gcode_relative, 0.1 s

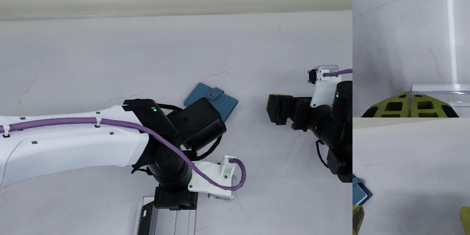R 389 -276 83, 89 19 -42, 13 -98 -16, 95. L 175 -33 63, -3 -25 -97, -99 13 0, 3. Camera -98 -5 710, 58 -2 -82, -3 -100 0

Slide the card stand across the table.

T2 G91 G1 X-1.3 Y-2.5 Z-0.4 A0.1 B0.0 C-0.6 S0.0
